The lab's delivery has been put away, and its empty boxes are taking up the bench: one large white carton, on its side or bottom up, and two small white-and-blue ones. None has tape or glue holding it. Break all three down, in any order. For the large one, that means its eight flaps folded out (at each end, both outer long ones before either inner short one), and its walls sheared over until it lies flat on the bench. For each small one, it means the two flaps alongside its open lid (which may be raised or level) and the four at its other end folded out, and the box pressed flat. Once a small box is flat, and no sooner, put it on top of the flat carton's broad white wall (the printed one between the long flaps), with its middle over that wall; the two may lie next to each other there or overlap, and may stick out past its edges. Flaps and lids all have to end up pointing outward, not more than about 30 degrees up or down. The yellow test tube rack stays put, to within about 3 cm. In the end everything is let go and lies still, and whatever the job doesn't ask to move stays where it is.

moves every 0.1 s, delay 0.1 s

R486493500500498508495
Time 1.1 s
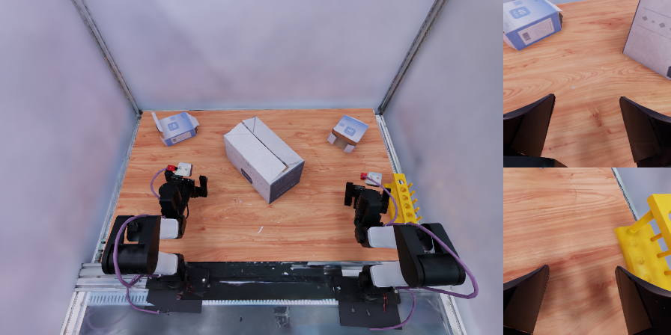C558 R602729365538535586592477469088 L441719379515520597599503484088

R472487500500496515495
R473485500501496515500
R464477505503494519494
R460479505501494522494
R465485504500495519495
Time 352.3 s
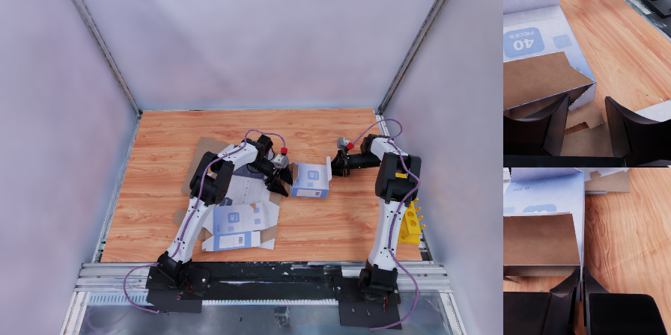C558 R565733391404528506510514598003 L532731369584520450452486413049

L484498493
L481498491
L480497490
L482497489
L484497488
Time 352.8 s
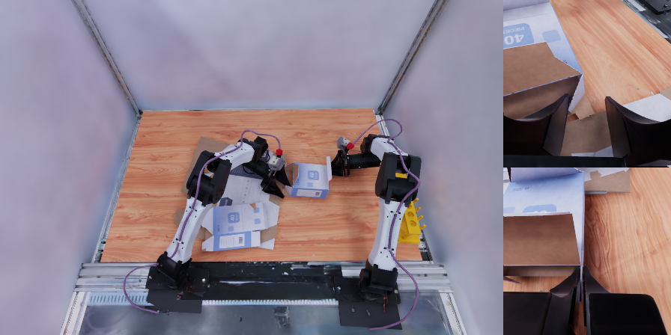C558 R565733391404528506510514598003 L527731367584520450452488413049

L487497487
L489496486
L492497491
L496497496
L496494506502497502500
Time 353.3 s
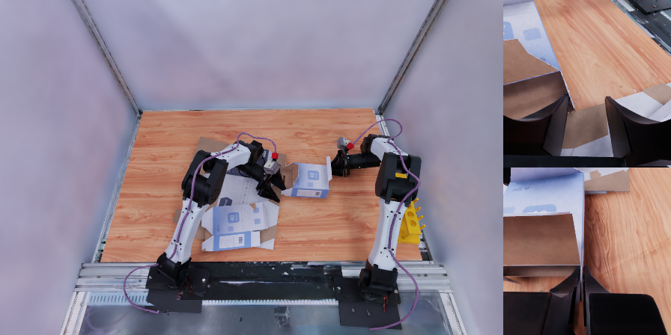C558 R565733391404528506510514598003 L524729362584520449451487414049

L494490513503495506500
L495482514507491511500
L497477515512488515500
L498479512514486518500
L502480515516484520500
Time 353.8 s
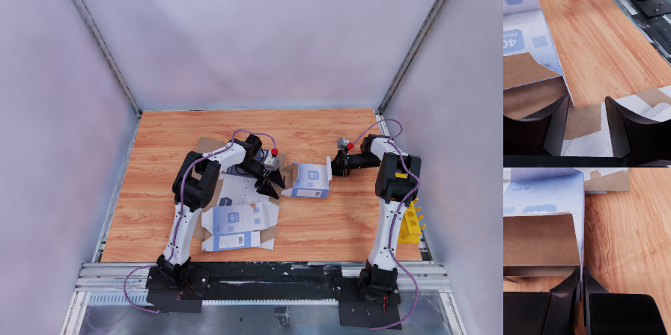C558 R565733391404528506510514598003 L522721363585528456458487410049

L506486519515483521500
L508492521513483523500
L508495527511482525500
L508493534511482525500
L509486540512481525504
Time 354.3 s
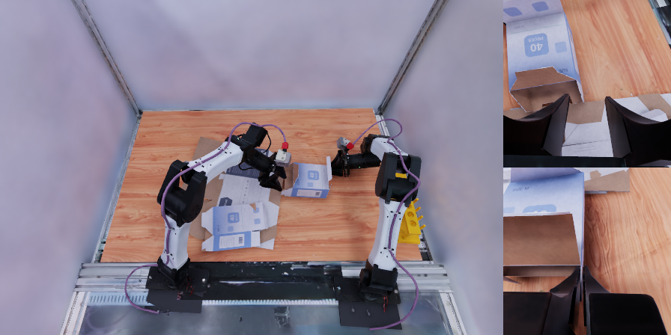C558 R565733391404528506510514598003 L524711366583551475474496404049

L508487539510481526500
L502503527488471525506
L497521517466460522500
L491534508448450519500
L491533505441445516500
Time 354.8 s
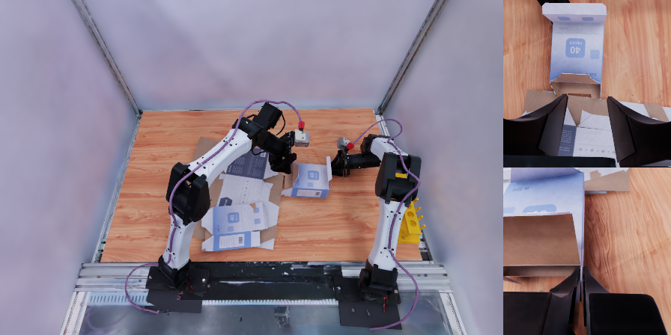C558 R565733391404528506510514598003 L529699375575565494500490401054

L494525507440441513505
L495517511440439511505
L498513512441439510506
L501514512440439510500
L505520513456455508500
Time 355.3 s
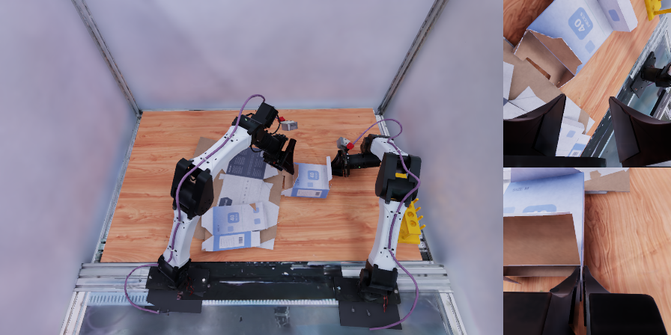C558 R565733391404528506510514598003 L527702375572569493557436449060

L507526515471471506500
L508532515485485505500
L508533516492492504500
L508531518497495503500
L508526518500497502500
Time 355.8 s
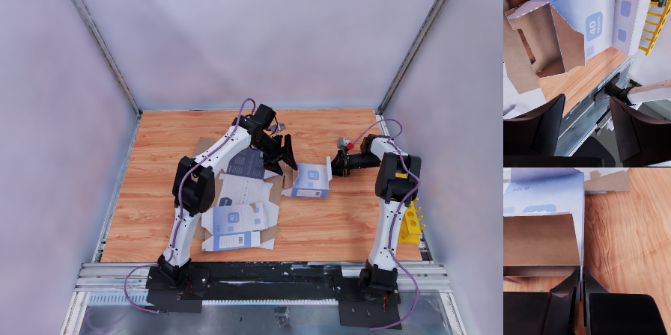C558 R565733391404528506510514598003 L528705376570571492570429491061

L509522520502498502500
L509520520503498501500
L508518518504498501500
L505518515503499502500
L504518514503499502500
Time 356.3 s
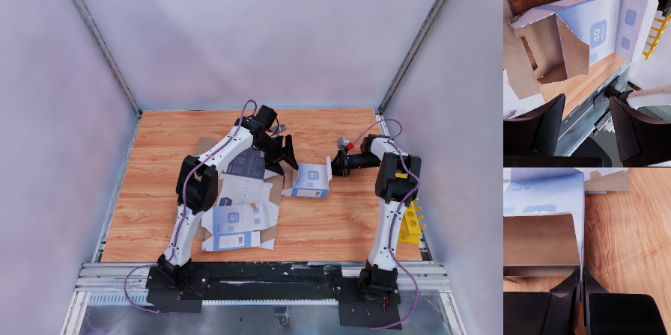C558 R565733391404528506510514598003 L530707378570571492571429493061

L504518514503499502500
L504518513503499502500
L504518513503499502500
L503516512502499502500
L502511510503499502500
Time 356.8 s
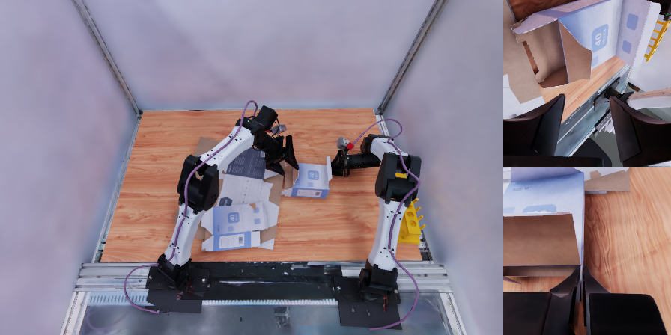C558 R565733391404528506510514598003 L530710379570571492571430493061

L500503507503499501500
L500497504503500500500
L500496502
L500496500
L499497499
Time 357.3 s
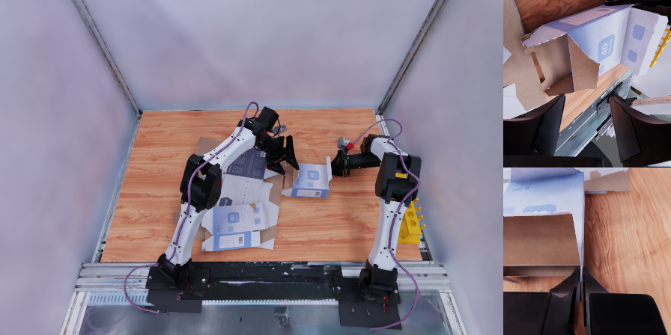C558 R565733391404528506510514598003 L531712381569572494572431493061

L499498499
L499498499
L499499499
L499498499
L499498499
L499498499
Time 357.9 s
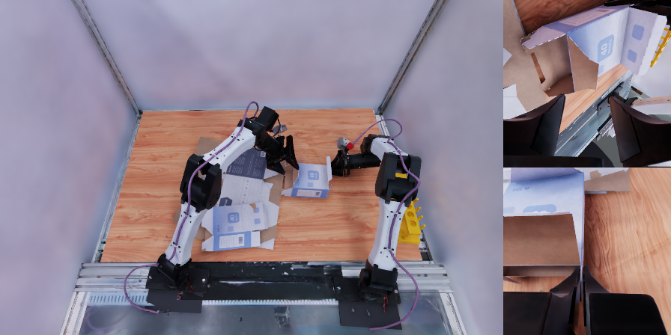C558 R565733391404528506510514598003 L531712381569572494572431492061

L499498499
L499498499
L499498499
L508511500498499500500
L516523501496499499500
L520530501496499499500
R498496498 L519530501496499499500
R498493496500501500499 L517526496496501499500
R496491486500505501499 L506512490497505499500
R494489478500508501499 L495501487497508499500
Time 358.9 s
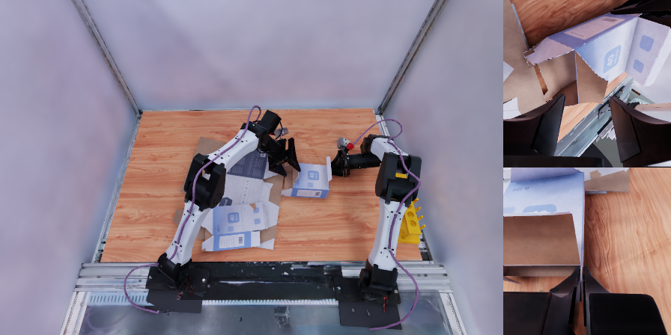C558 R565733391404528507511513599003 L533718382569572493572431493061

R490489469500513502499 L483498482497513499500
R487488471502516503499 L474496477497517499500
R485488472504518503499 L468498476497520499500
R485487479505518504499 L465498478497520499500
R487487493505513505499 L474496482497516498500
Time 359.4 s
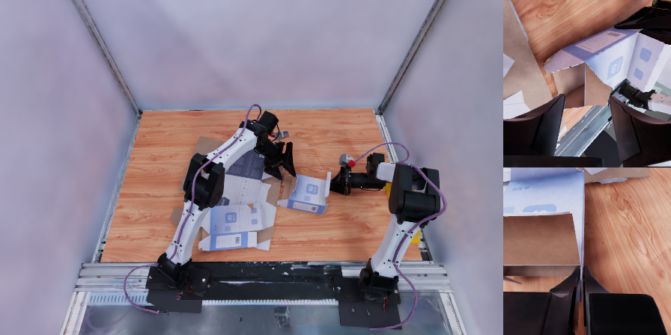C558 R563733373407530523528515595003 L527718377567573483571431482061

R487488494504511505499 L481498481496515498483
R485489493502509506499 L487502479495513499483
R484489488502507505499 L491503480495512499487
R484491487500504505499 L491510483494510499500
R485494488498502506499 L491514487493508500500
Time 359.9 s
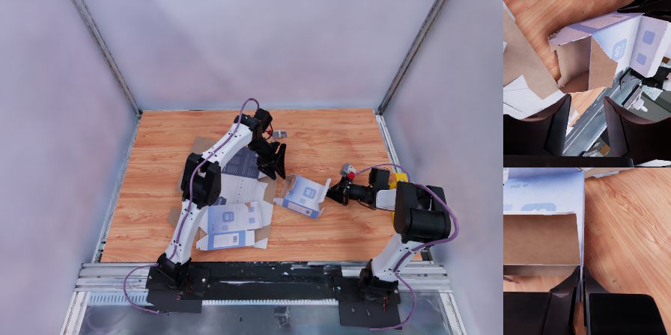C558 R562733368413529541545510589003 L521714374564573475566431470045

R485494490498499506499 L497514488493505500475
R485493490497497506499 L502512489493503500475
R486494490496495505499 L506508489493502499481
R486494490496494505499 L509507488494501499500
R486494489496494505499 L510506488494501499500
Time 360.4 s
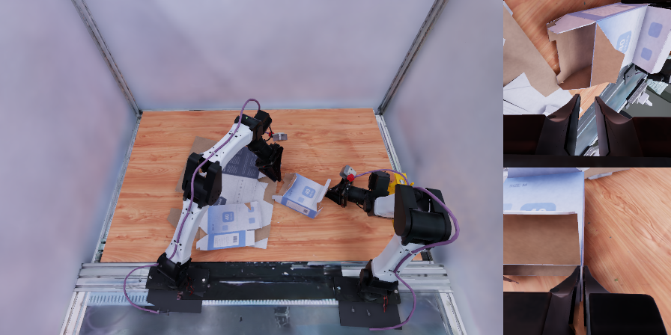C558 R562733368415527546550508586003 L519716373563573472565431467020

R486494489496494505499 L512506488494501500500
R487494489496494505499 L512506488493501500500
R489495490497495505499 L511505489494500499500
R492495492498496505499 L508507491493500500500
R495495494499497504499 L505508491493499500480
